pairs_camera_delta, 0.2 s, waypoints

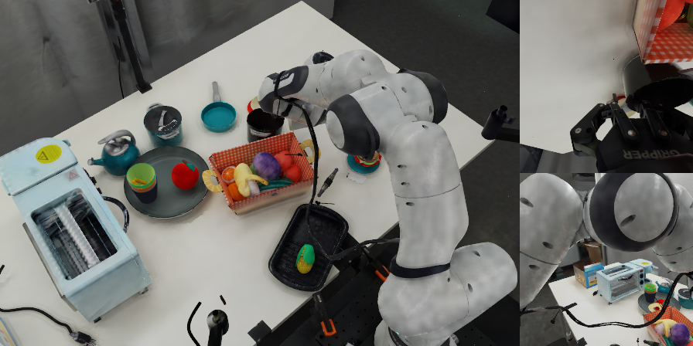R 68 -177 1525, -27 28 92, -91 23 -33, 35. Camera 1233, 0 -56 -83

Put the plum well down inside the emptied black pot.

position x=+1 y=-25 z=-41 rotation rx=-0.3 ry=-0.1 rz=-0.9 grip=+1
